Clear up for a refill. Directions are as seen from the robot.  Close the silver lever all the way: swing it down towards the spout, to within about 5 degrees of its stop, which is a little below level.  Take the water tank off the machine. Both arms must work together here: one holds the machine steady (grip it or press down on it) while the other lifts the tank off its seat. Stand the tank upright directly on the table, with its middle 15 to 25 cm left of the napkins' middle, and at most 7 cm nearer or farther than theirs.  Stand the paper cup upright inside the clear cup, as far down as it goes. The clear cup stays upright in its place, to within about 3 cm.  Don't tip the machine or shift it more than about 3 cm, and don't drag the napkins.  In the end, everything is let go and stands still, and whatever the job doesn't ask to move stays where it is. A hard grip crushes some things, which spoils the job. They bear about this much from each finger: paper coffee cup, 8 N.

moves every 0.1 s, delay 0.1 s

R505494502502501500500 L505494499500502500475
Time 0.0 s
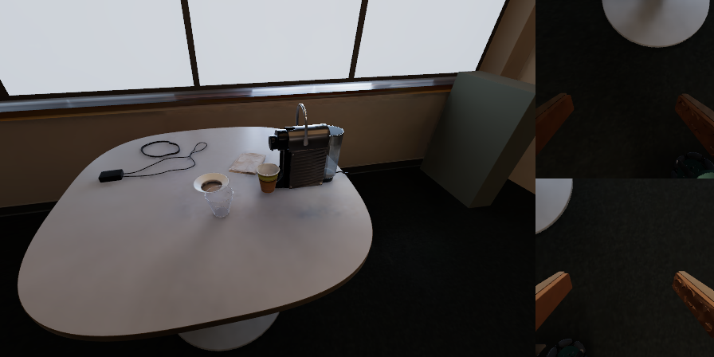C535 R602722316498588548600504496072e610645204 L396723302500586551600500501072e390642189 E500534

R507491503503502501500 L507487501501504500475
R517478508507504502500e524495492 L517474500503508501484
R527466512511506503500e533492488 L526464498503511501494
R538458515514507502500 L531459496503513500500
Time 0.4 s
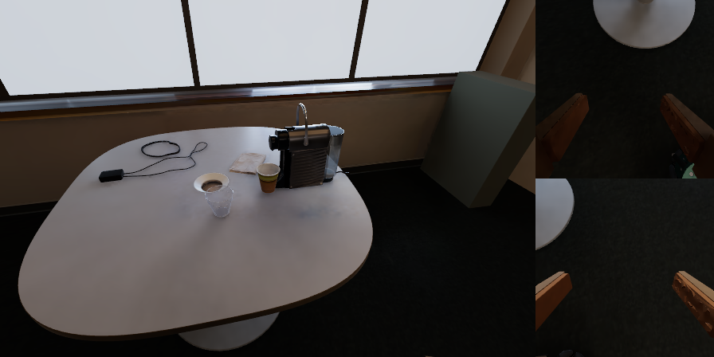C535 R611711320500581558599506491072e616643201 L404713300506585553599500489049e388642187 E500534

R542452517516509502500 L532455497504514500500
R543451518516509502500 L533454497504514500500
R543451518516509503500e516494491 L533453498504514501500
R543449517516509503500e512495493 L531452500504514501500
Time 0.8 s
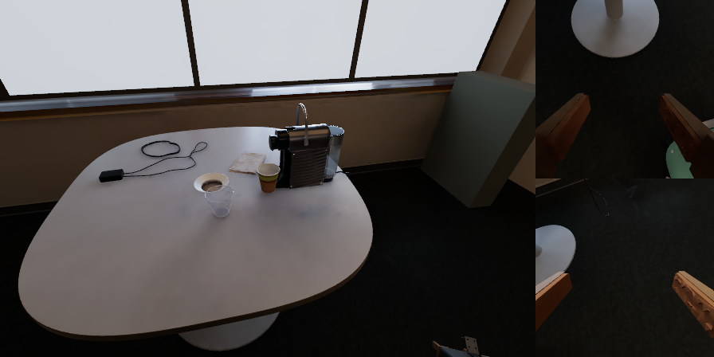C535 R629688329506563577597514480072e623641196 L420693298518582554595501468048e384641186 E500535

R543449516516508502500 L530450501504514500500
R537444512516505503500 L528448504504514500500
R531440508516502503500 L526448507504514500500
R526437504515499502500 L525446509504513500500
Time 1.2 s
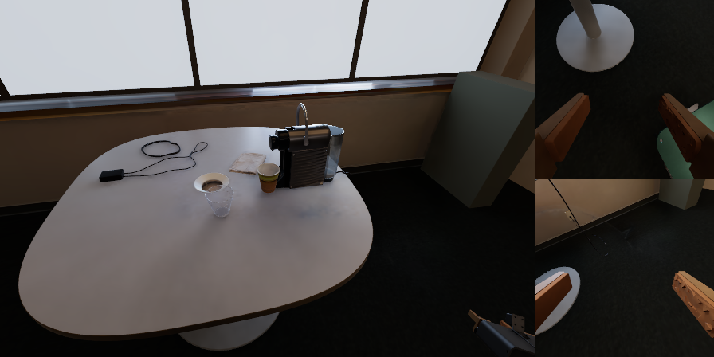C535 R646661335511542590595522478072e630638193 L432672297529580552585503448048e382643195 E500535

R521436500514498503500 L524446509504513500500
R521434499515497503500 L525445510505513500500
R520434499515497502500 L525445510505513500500
R513433496513495501500 L526445511505514500500
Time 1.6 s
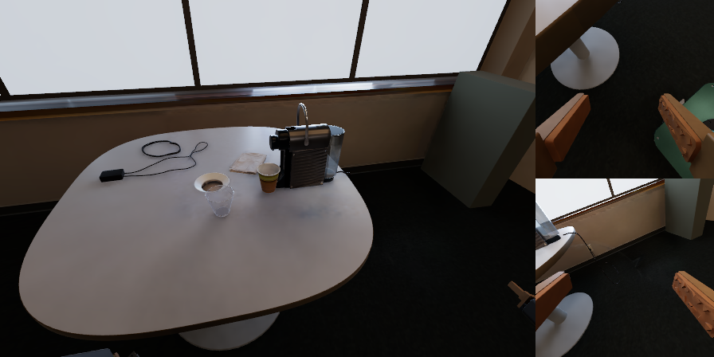C535 R654631336505520598595529489072e644629189 L443650299539579548573506431048e386646218 E500535

R506432494512492502500 L525444512505514500500
R496433491508487501500 L527446517505514500500e536489571
R487435489505483500500 L529449522505514500500e539483569
R479440487502481499500 L532453529505514499500
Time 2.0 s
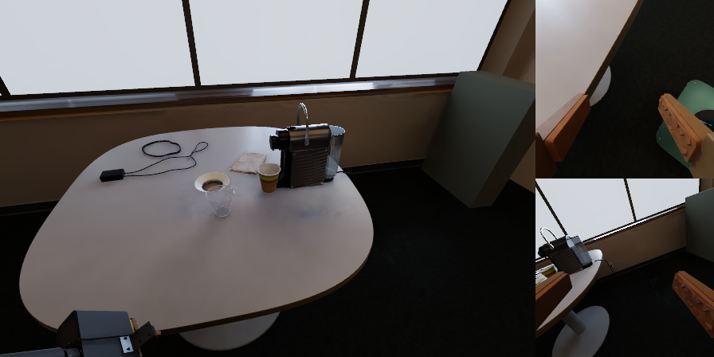C535 R652600332485505599594531513072e665605185 L455628303549577541555509417048e396642246 E500535

R474445486498480498500 L531457535506515500500
R464459485489476496500 L531462539505514500500
R468475486485478494500 L531465541505514500500
R473492492487484495500 L516479524503507500500
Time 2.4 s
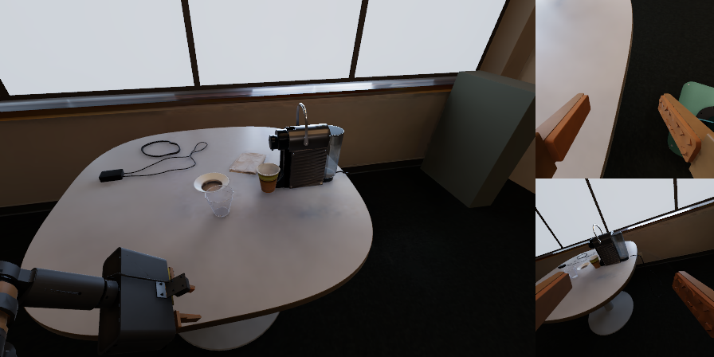C535 R637578325453516587586530541072e685559188 L470613318559574532533515407048e404631268 E500535

R481504496482489495500 L513481522502506500500
R491508499484494495500 L511487516502506500500
R491511498479493492500 L514481521503506499500
R489510502471493488500 L515483520502507500500
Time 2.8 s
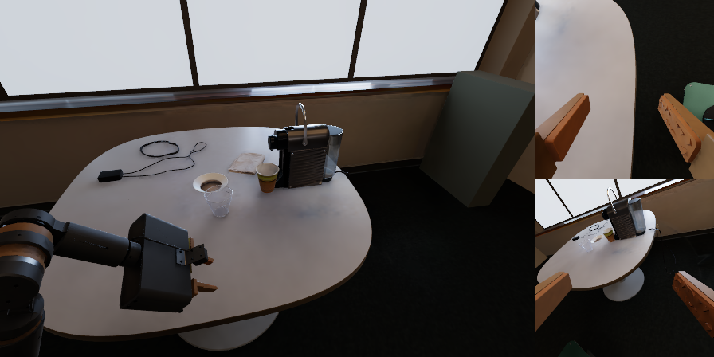C535 R629579324443539572582536545072e687533200 L476608325562574527523517404048e407623278 E500535

R491515508465494483500e505493563 L509485516502504500500
R495515519460499477500e500494589 L505492508
R502515531457504471500e487483613 L500496504
R494506556461512466500e462463636 L499498502
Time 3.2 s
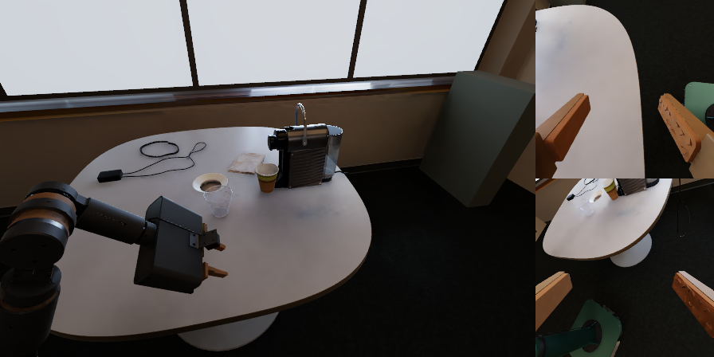C535 R622586325446573542583539539072e682525225 L479605329563573526519518403048e408619281 E500535

R478493575470516465500e431446642 L499498502
R454485572484512473500e414445617 L498498502
R441488556494506484500 L498498502
R444495543496505490500
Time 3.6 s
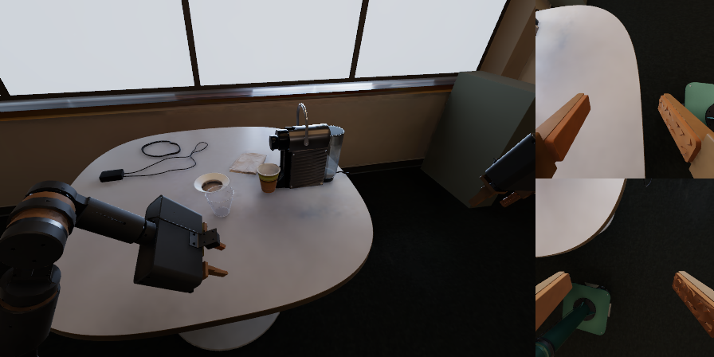C535 R606583353486596523598511514072e657510267 L479604329563573526519518404048e409619282 E500534

R440497538499504493500e424480543
R448498531500504494500e429484531
R456497526500503494500
R471498519500503497500
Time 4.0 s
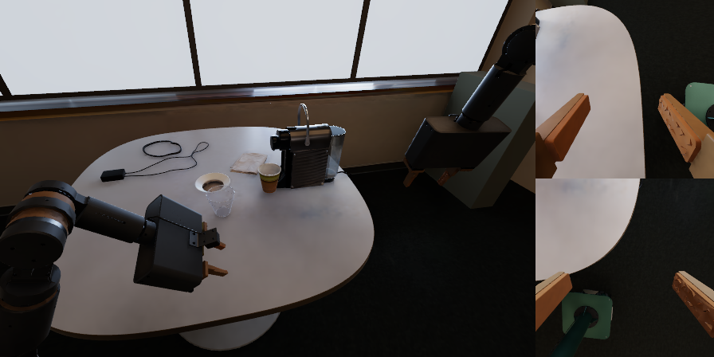C535 R582582367497597522600501509072e629505285 L479604329563573526519518404048e409619282 E500534

R483500512 Le506501499
R494500505 Le506501499
R502499501e495497499
R504499501e496496498
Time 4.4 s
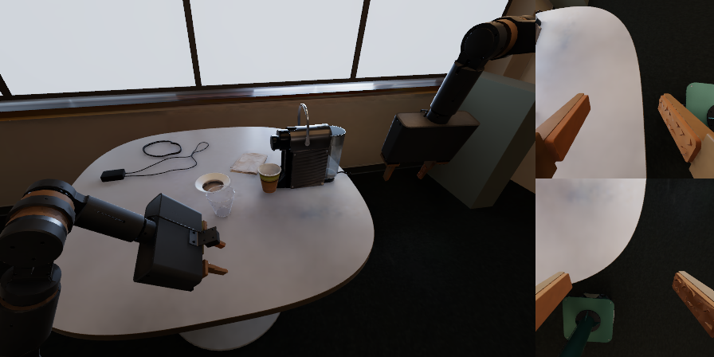C535 R577583369498598522600500508072e620505288 L479603329563573527519519404048e409619282 E500534

R505499501
R504499501
R504499501
R502499501
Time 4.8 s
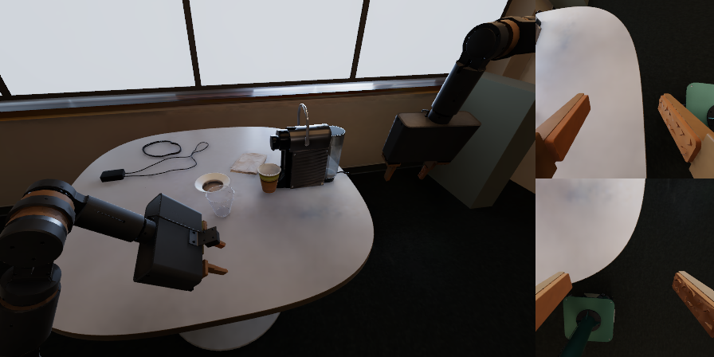C535 R578583369499597522600500507072e620504288 L479603329563573527519519404048e409619282 E500534

hold
hold
hold
E500578
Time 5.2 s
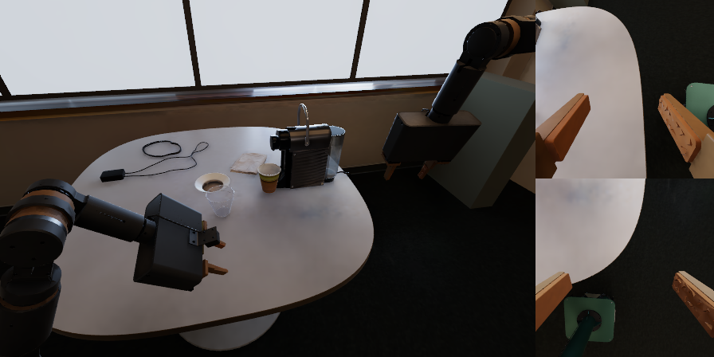C535 R578582369498597522600500507072e620504288 L479603329563573527519519404048e409619282 E500538

E500578
E500530
hold
hold
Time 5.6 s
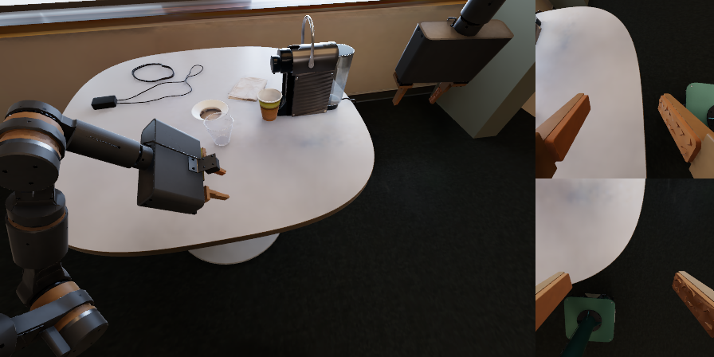C550 R578578368498597522600500507072e620500286 L479599328563573527519519404048e410615281 E500550

hold
B505499501
B510498502
B514497503
B517496503
B518496503
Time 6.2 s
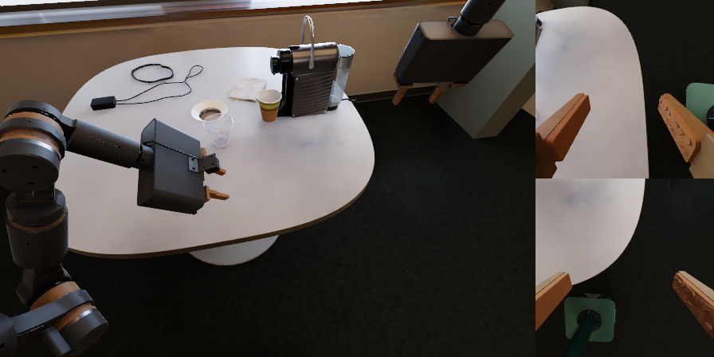C550 R578578368498597522600500507072e620500286 L479599328563573527519519404048e409615280 E500550

B519496503
B519496503
B519496503
B519496503
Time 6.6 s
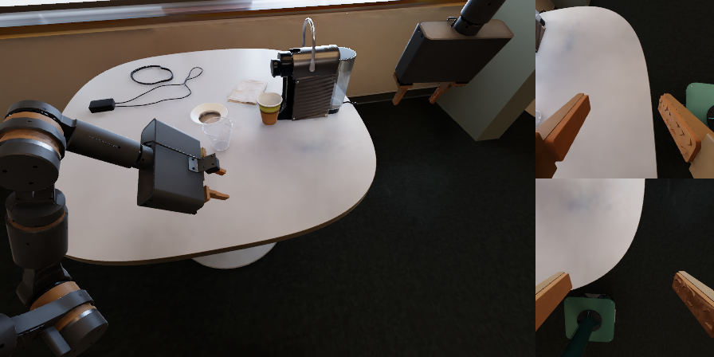C550 R578578368498597522600500507072e620500286 L479599328563573527519519404048e410615280 E500550

B519495503
B519495503
B519495503
B519496503
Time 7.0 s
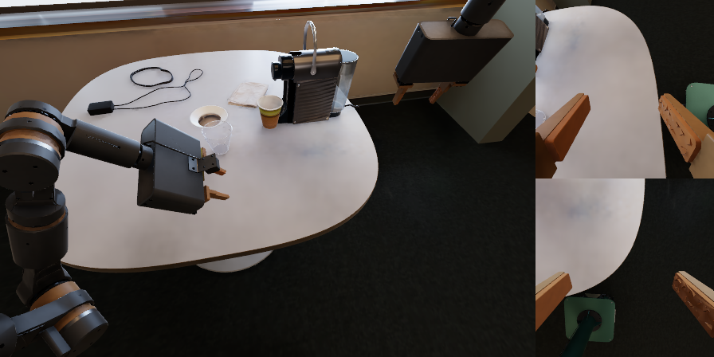C550 R578578368498597522600500507072e620500286 L479599328563573527519519404048e409615280 E500550

B519496504
B519496504
B519496504
B519496503
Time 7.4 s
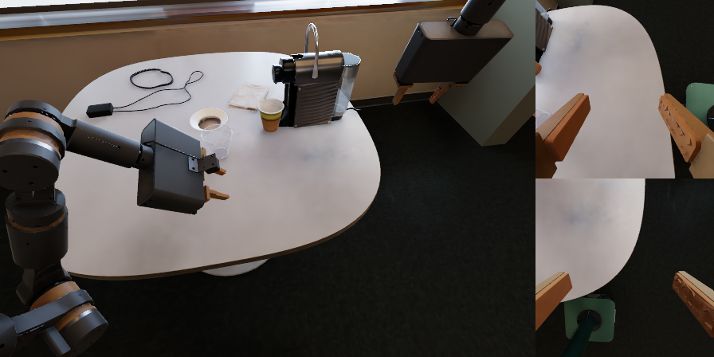C550 R578578368498597522600500507072e620500286 L479599328563573527519519404048e410615280 E500550

B519496503
B518496503
B518496503
B518496503
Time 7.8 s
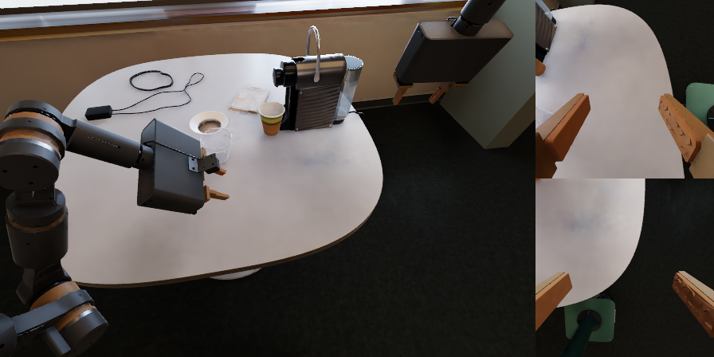C550 R578578368498597522600500507072e620500286 L479599328563573527519519404048e410615280 E500550

B519495503
B519495504
B519495504
B519496503
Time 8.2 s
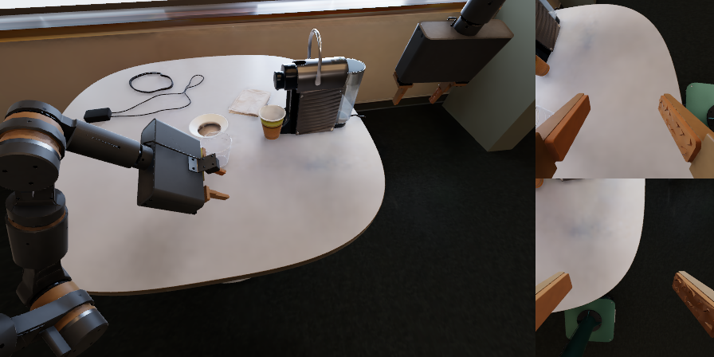C550 R578578368498597522600500507072e620500286 L479599328563573527519519404048e410615280 E500550

B519496503
B519496503
B519496503
B519496503
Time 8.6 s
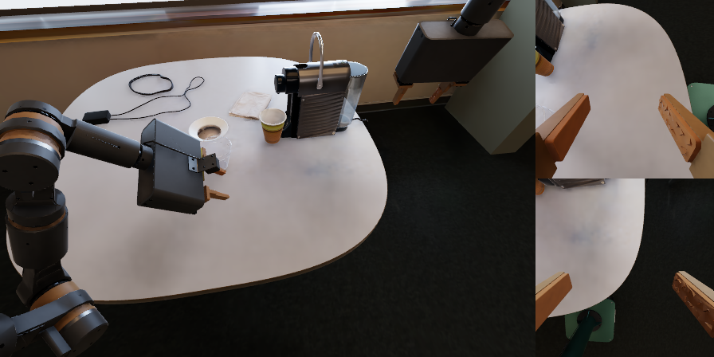C550 R578578368498597522600500507072e620500286 L479599328563573527519519404048e410615280 E500550

B519496503
B519496504
B518495504
B518495503
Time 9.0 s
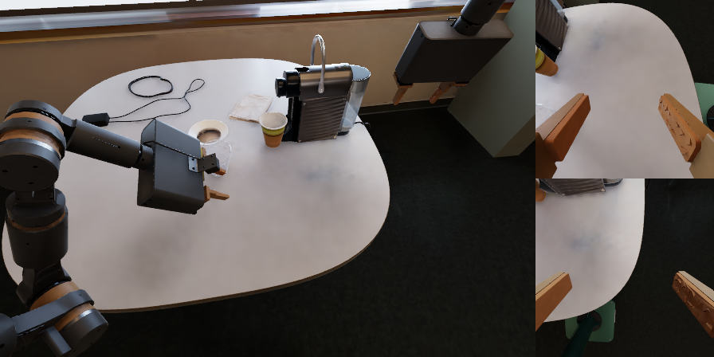C550 R578578368498597522600500507072e620500286 L479599328563573527519519404048e410615280 E500550

B518495503
B519496503
B519496503
B519496503
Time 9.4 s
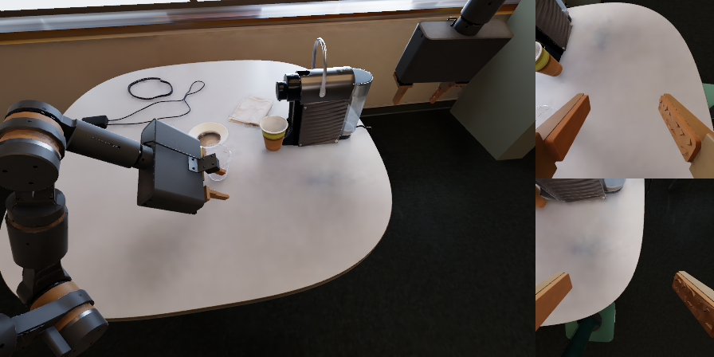C550 R578578368498597522600500507072e620500286 L479599328563573527519519404048e410615280 E500550

B519496503
B519496504
B519496503
B519496503
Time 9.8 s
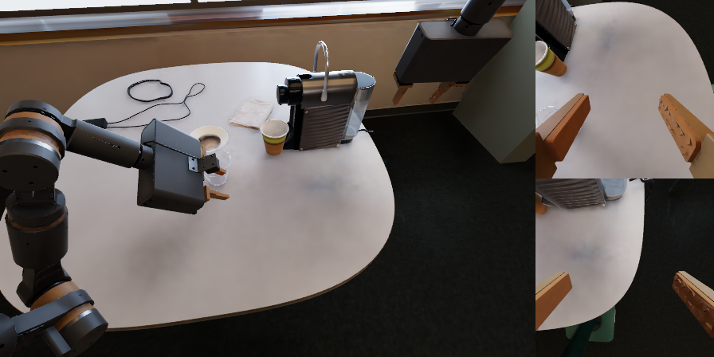C550 R578578368498597522600500507072e620500286 L479599328563573527519519404048e410615280 E500550

B519496503
B519495504
B519495504
B518495503
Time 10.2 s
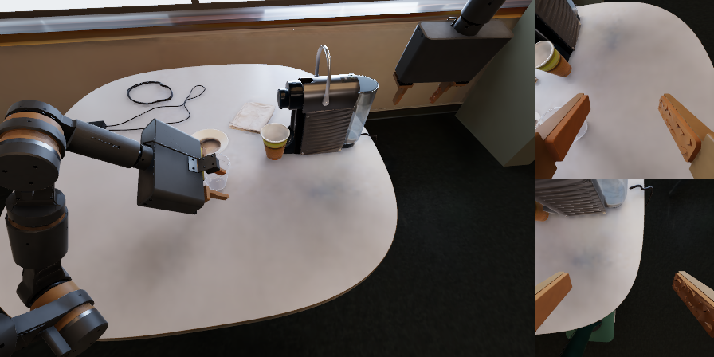C550 R578578368498597522600500507072e620500286 L479599328563573527519519404048e410615280 E500550

B518496503
B518496503
B519496503
B519496503
